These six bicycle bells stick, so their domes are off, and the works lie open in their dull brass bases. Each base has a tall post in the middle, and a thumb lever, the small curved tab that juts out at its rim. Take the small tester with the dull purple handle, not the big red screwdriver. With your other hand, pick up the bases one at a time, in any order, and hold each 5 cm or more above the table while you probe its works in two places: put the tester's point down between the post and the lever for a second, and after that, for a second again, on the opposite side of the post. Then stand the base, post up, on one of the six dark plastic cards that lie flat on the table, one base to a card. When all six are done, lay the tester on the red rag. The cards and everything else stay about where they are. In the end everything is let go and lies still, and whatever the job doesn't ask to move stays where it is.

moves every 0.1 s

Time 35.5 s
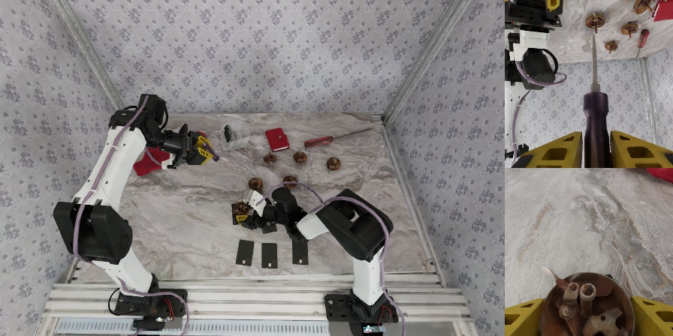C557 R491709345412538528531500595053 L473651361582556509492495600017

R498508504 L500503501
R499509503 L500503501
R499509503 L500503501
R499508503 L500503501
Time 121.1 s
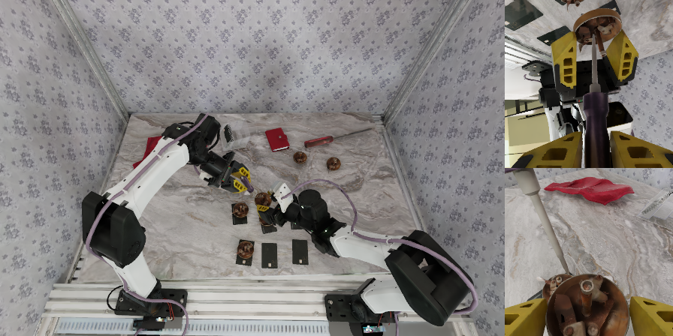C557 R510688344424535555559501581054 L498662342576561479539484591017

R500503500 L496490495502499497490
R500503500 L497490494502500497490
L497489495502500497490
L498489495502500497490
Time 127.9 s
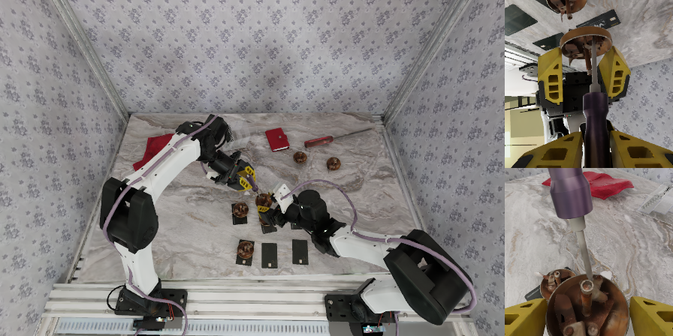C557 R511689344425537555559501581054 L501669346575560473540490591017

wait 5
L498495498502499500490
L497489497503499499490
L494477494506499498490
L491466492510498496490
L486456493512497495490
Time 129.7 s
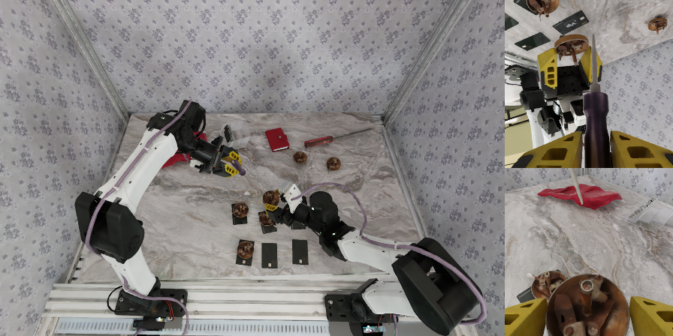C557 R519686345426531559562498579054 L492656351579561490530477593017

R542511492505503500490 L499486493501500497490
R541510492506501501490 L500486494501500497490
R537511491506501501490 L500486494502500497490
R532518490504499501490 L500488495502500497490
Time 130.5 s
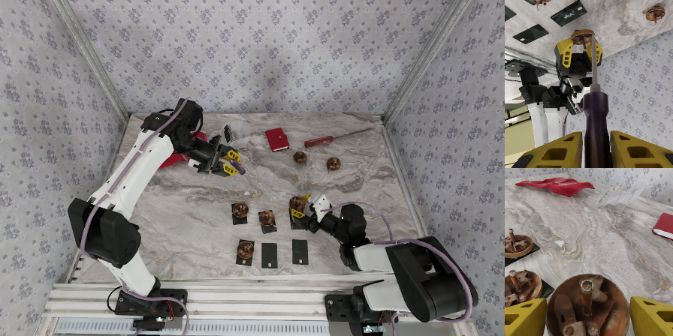C557 R539695344429526565566494575054 L492652349581559491529473592017

R508525491498497500490 L501504501
R506526490495498499490 L501504502
R503521491495498499490 L500504501
R502519491494499499490 L500504501
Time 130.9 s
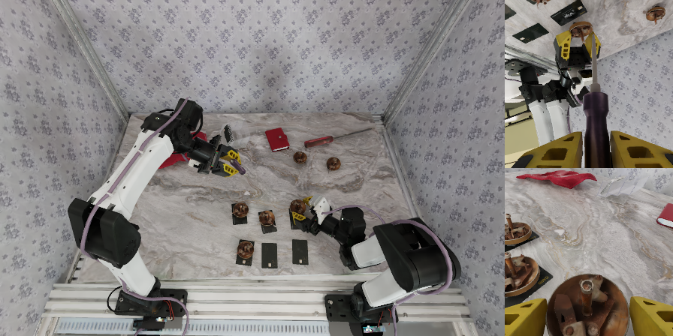C557 R540700344428527564565495576054 L492652349581558491529474592017

R503522491492499499490 L500504501
R503519491493500499490 L500504501
R503519492493500499490 L500504501
R503518492493500499490 L500504501
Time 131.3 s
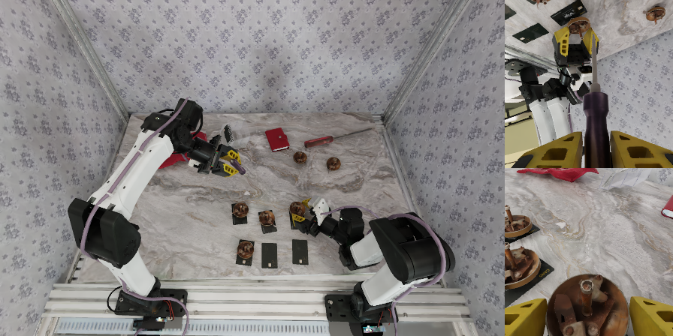C557 R540703343428529562565497576054 L492652349581558491529474592017

R503520492492500498490 L500504501
R503520493492500498490 L500503501
R503518493492500499490 L500503501
R503517493493500499490 L500503501
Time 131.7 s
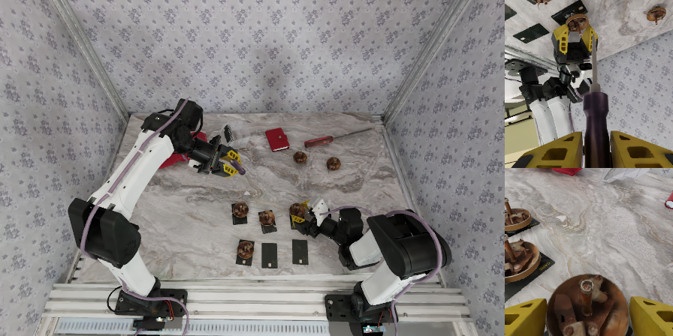C557 R540705343428531562565499576054 L492652349581558491529474592017

R503514494494500499490 L500502501
R503512494495500499490 L501502501
R503511494495500499490
R503511495495500499490
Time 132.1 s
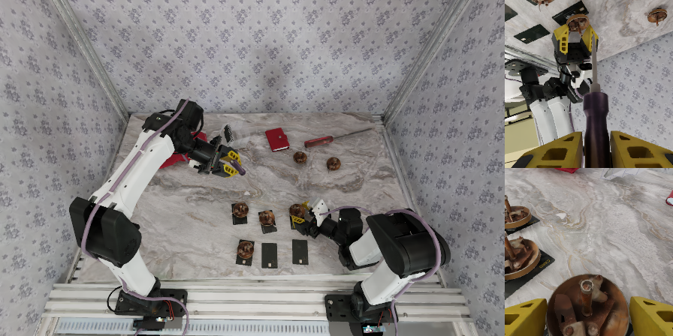C557 R540706343428532561565499576054 L492653349580559491529475592017

R502511494495500499490
R501510494496500499490
R501508495496500499490
R501506495497500500490
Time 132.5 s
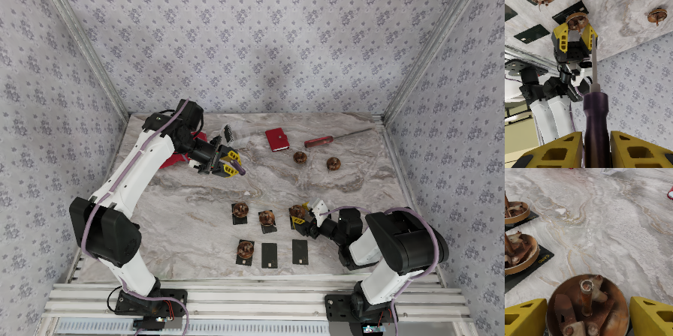C557 R540707342428533561565500576054 L492653349580559491529475592017

R501504496
R501504496
R501503497
R500502498
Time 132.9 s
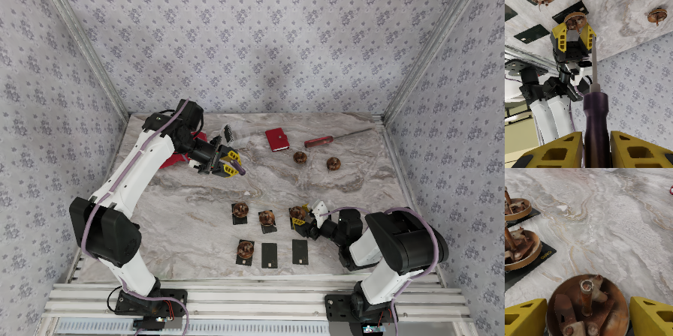C557 R541708341428534560565501576054 L492653349580559491529475592017

hold
hold
R500501500499500500514
R500501500499500500514
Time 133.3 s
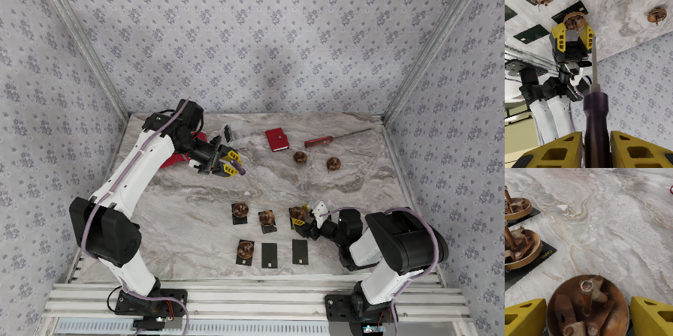C557 R541708341428534560565501576055 L492653350581559491529475592017

R500500500499500500512
hold
hold
hold
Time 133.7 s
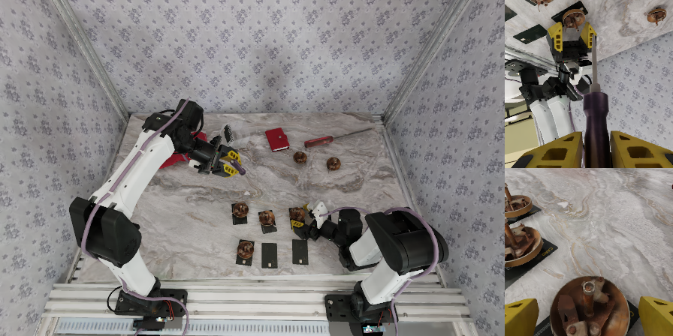C557 R541709341428535560564502576067 L492653350581559491529475592017

R500495501502500500500
R500491502504500500500
R500482502507500501500
R500474502510500502500
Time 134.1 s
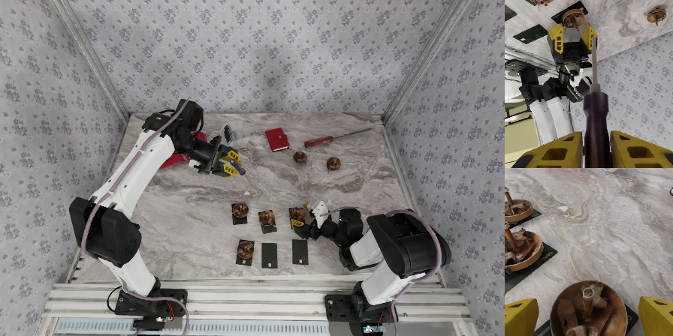C557 R541708341428534560564501576067 L492653350581559491529475592017

R501465504512501502500
R502460506513503502500
R504460517510507501500
R507464527506510501500
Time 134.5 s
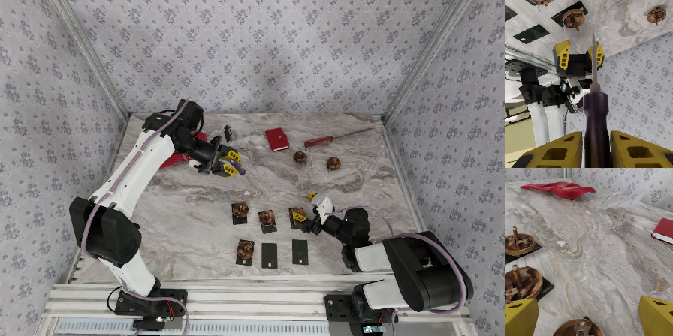C557 R540695343427522565565492576067 L492653350581559491529475592017

R509475540499515500517
R512482548496518500517
R513490546493519500509
R515497547492520500500
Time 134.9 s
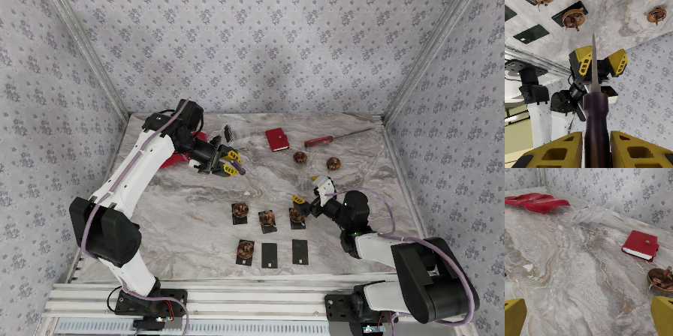C557 R543686356436521574574492566083 L492653350581559491529475592017

R515504548491521500500
R514506549491521500500
R513506549492521500500
R513505550493521500500
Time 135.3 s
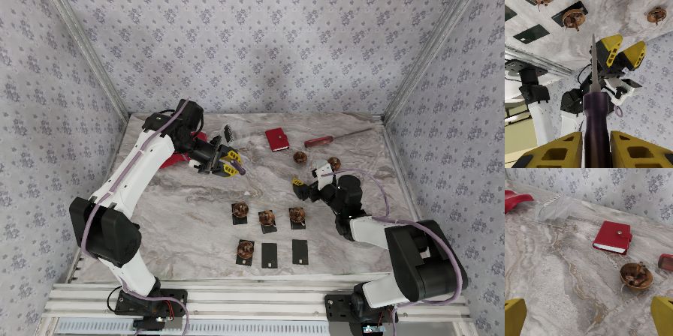C557 R546687370449528582584497553083 L492653350581559491529475592017

R513506549493520500500
R513510545494520500500
R511511540494518500500
R509512534495516499500
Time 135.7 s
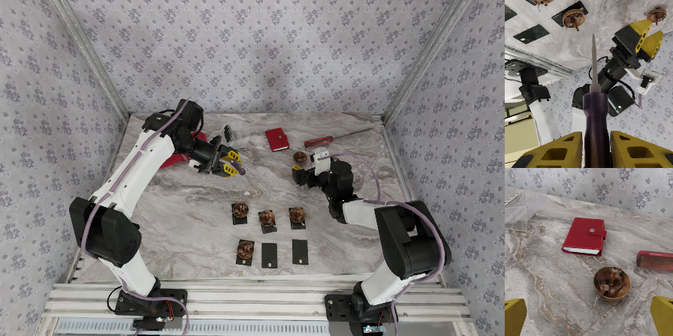C557 R549690383462534586592500540083 L492653350581559491529475592017

R508510529496514499500
R506505521498511500500
R505505517499509500500
R504505516500508500500
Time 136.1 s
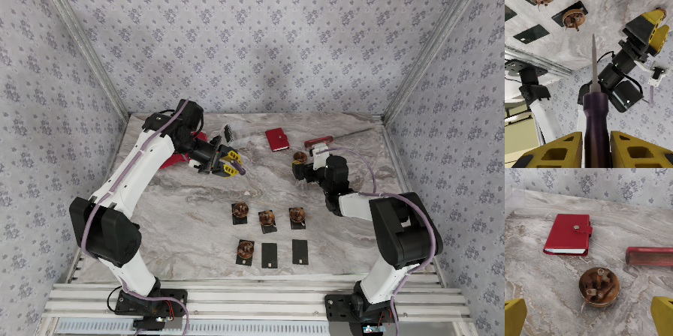C557 R551693388469537587594501533083 L492653350581559491529475592017

R503505517500508499500
R502504516500507499500
R502502515501507500500
R501502515501507500500
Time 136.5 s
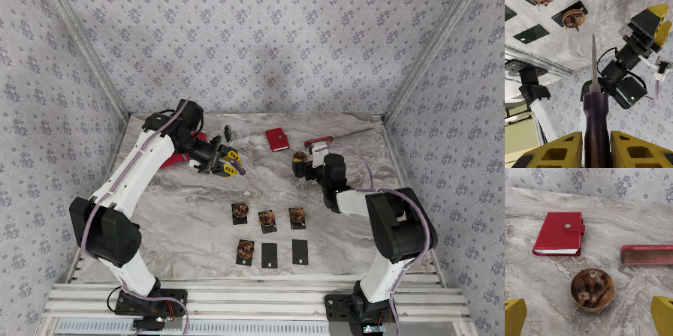C557 R552695391473539588596501529083 L492653350581559491529475592017

R501503515500507500500
R501502514501506499500
R500499511501505499500
R500500508501504499500
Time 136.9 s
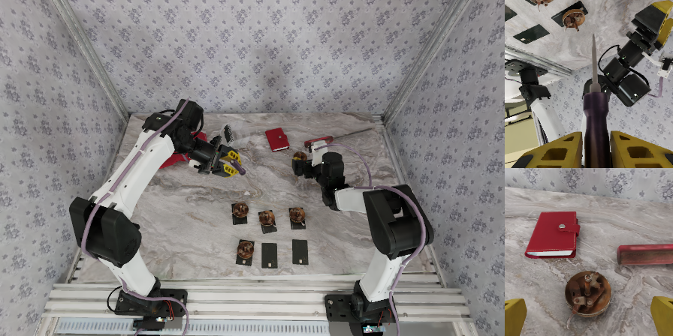C557 R552696393475540588596502527083 L492653350581559491529475592017

R499499507501504500500
R499499507502504500500
R499499507502503500500
R499498506502503499500
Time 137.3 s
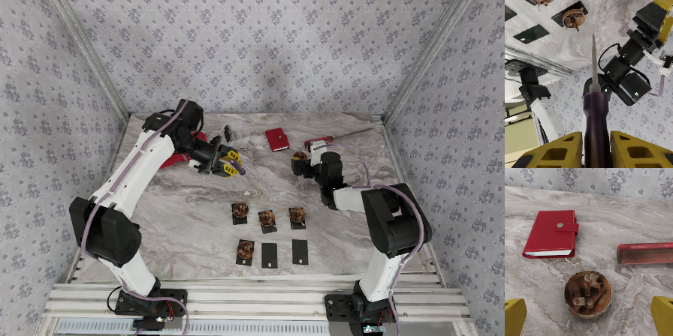C557 R552697393476540588597501525083 L492653350581559491529475592017

R500496505
R500495504
R500496502
R500498501
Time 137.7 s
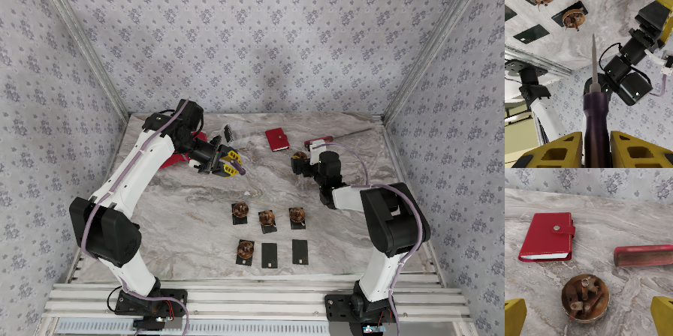C557 R552697394479540589597500523083 L492653350581559491529475592017

R500498501
R500498501
hold
hold
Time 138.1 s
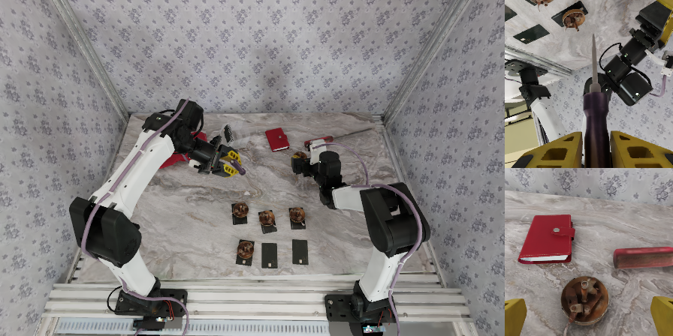C557 R552696395479539590597500523083 L492653350581559491529475592017

hold
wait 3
R499504502
R497508506
R495515513501499501500
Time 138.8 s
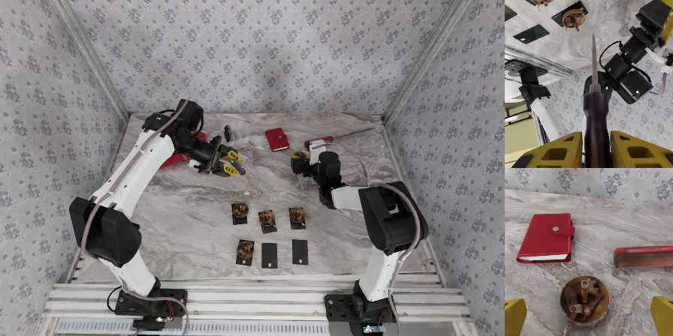C557 R552698395479539590597500523083 L492653350581559491529475592017

R494517518
R494510514503499501500
R495507513503499501500
R495503513504499501500
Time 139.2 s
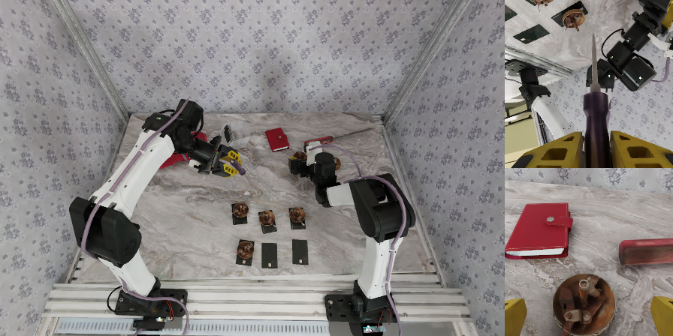C557 R551704400479539590597500523083 L492653350581559491529475592017

R494504514504499501500
R496504509503499501500
R497504504
R497503503501499500500
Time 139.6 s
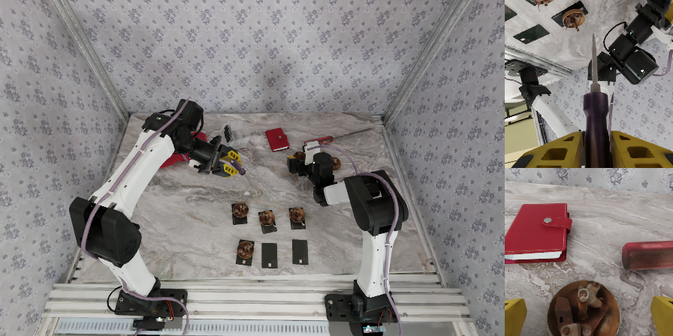C557 R551707402478537590597500523083 L492653350581559491529475592017

R497504503
R497505502
R497506502499499500500
R497507501
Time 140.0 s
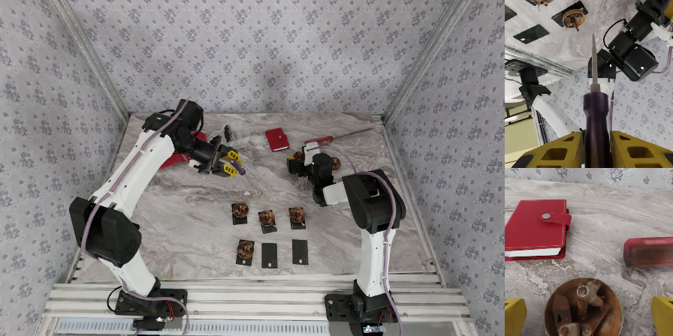C557 R550709402478538590597500523083 L492653350581559491529475592017

R497506501498499500500
R498505500
R498503500
R498503500
R498503500
R498503500
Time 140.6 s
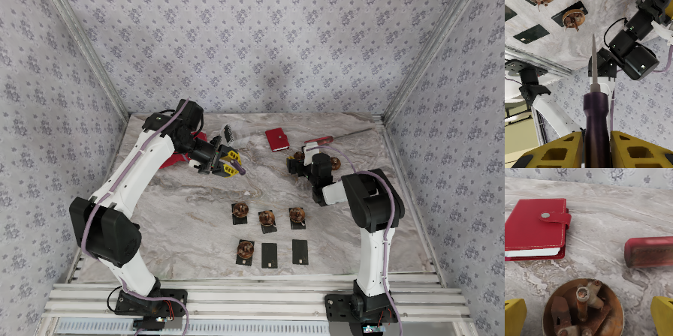C557 R550709403478538590597500523083 L492653350581559491529475592017

R498503499
R498505498
R499505498
R499505498
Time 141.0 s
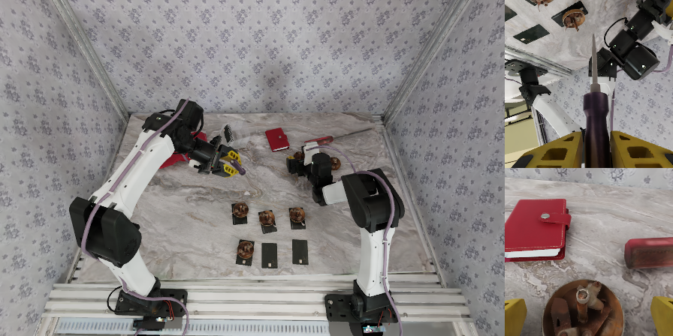C557 R550709403478538590597500523083 L492653350581559491529475592017

R499503498
R499502499
hold
hold
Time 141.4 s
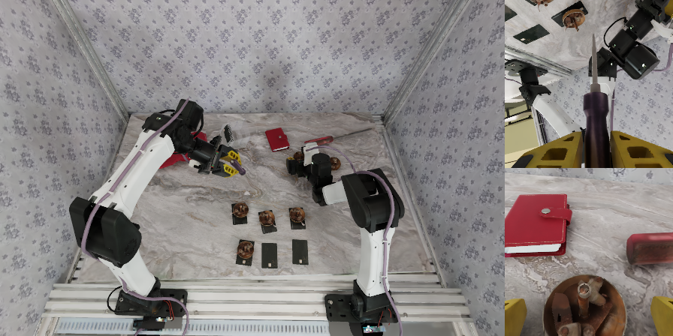C557 R550710403478539589597501524083 L492653350581559491529475592017

hold
hold
R500499500501500500460
R500499500501500500460
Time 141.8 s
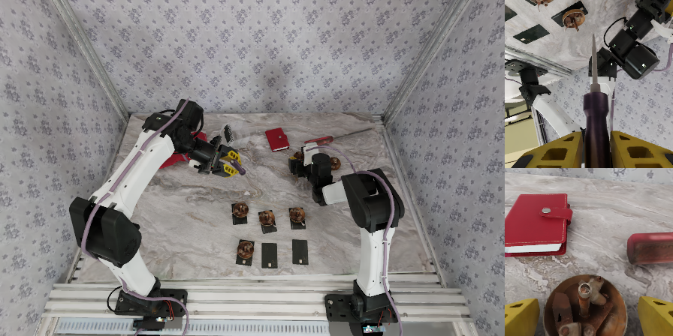C557 R550710403478539589597501524059 L492653350581559491529475592017

R500499500501500500473
R500499500501500500486
R500499500501500500486
R500499500501500500486
R500495500
R500491500502500500490
R498479497504499501490
R496466494505498501490
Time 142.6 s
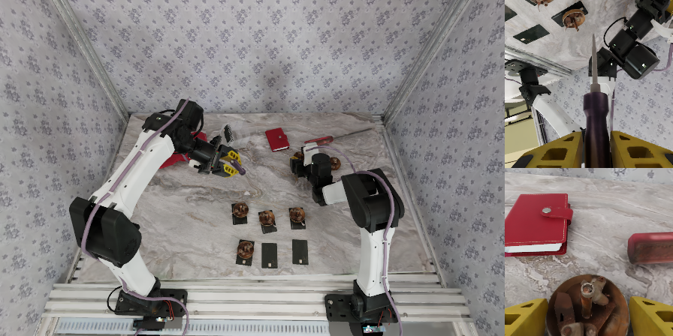C557 R550710402478539589597501524053 L492653350581559491529475592017

R492454488505496501490
R488443482506494501490
R487441482506493501490
R484450475504491500490
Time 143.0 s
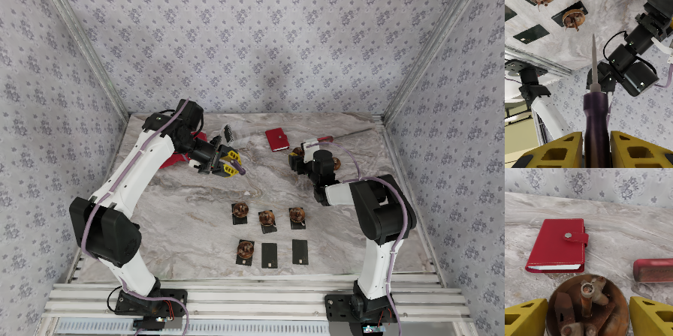C557 R546698399473535590596502529053 L492653350581559491529475592017

R481463468501489499490
R480474463499488498490
R477480460500487498490
R477483458501486498490
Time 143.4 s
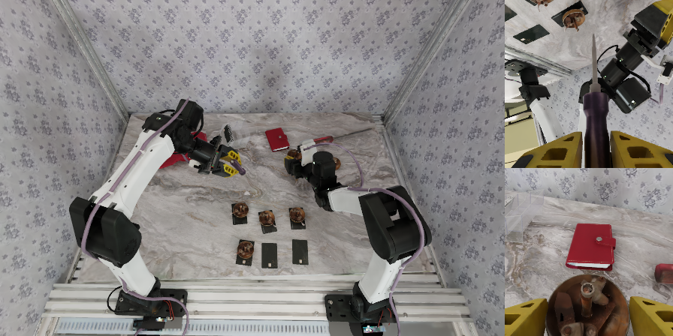C557 R539692389463536586592502539053 L492653350581559491529475592017

R476486456501485498490
R483486467502488498490
R482485468503488499490
R481486465503488499490
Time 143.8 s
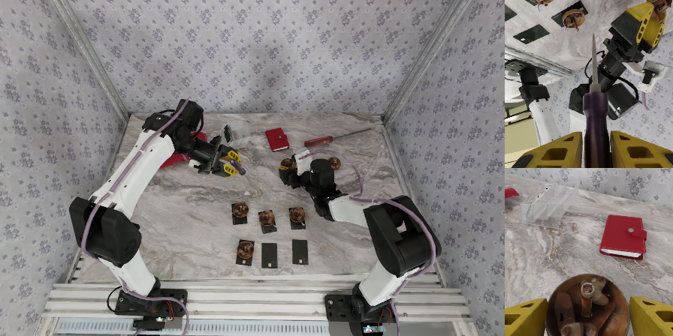C557 R533692379453538580587502550053 L492653350581559491529475592017

R477487458502486499490
R481485466503488499490
R482485467503488499490 L498501497
R482488465503487499490 L497503494499500499490
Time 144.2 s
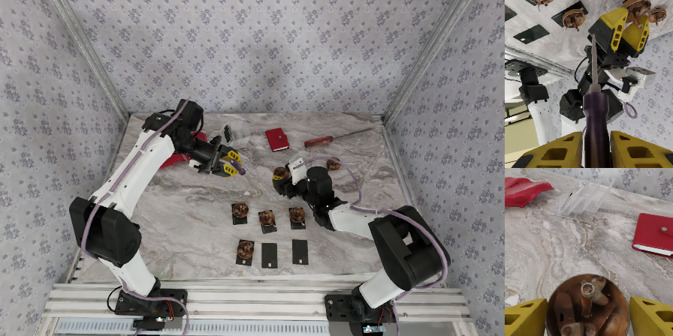C557 R527690371445538574581502558053 L492653350581559491529475592017

R478491457502485499490 L496505491
R483491465502488499490 L497502491
R483490465502488499490 L497498488502501496490
R483491465502488499490 L497496485503502495490
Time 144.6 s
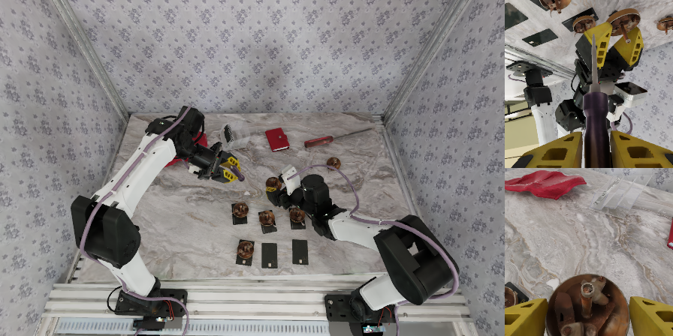C557 R519690359436540566572502569053 L491658347579559488529480593017

R482493462502487499490 L497496483502502494490
R486493469502489499490 L498493487503502494490
R490493474502491499490 L501494488503503493490
R492493477503493500490 L503494489503504493490
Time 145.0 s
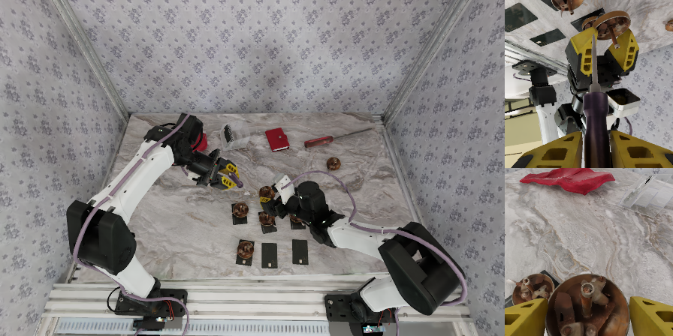C557 R514690352430541559565503576053 L490660344580559486530481594017

R492493477503493500490 L504495489503504493490
R493493479503493500490 L505493489503504493490
R495491484503494500490 L505492489503504493490
R499491488503496501490 L504489491503504494490
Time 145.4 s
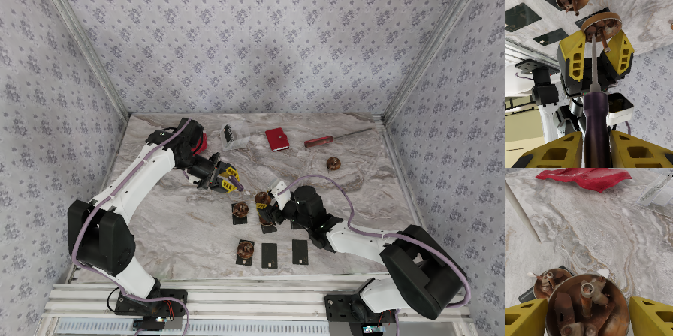C557 R510691346427541554561503579053 L490663342581557485530482594017

R501491491503497500490 L506489493503504494490
R502492493503498500490 L508490493503505495490
R502491494503498501490 L511491494502505495490
R502491494503498501490 L513492495502506495490
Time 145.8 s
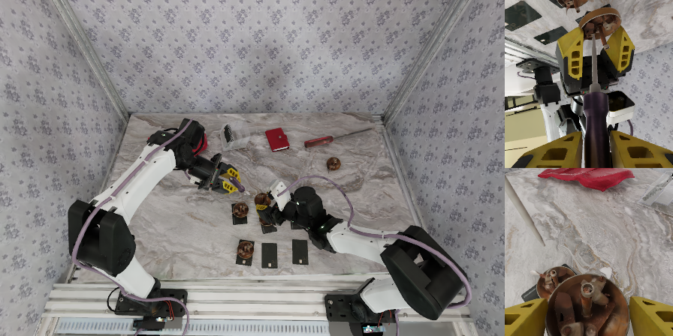C557 R510691345427541554560503580053 L491663341581556483532481593017

R502490494504498501490 L512492496502505495490
R502491496503499501490 L509492499502504495490
R501495497 L507492500502503495490
L506492500501503496490
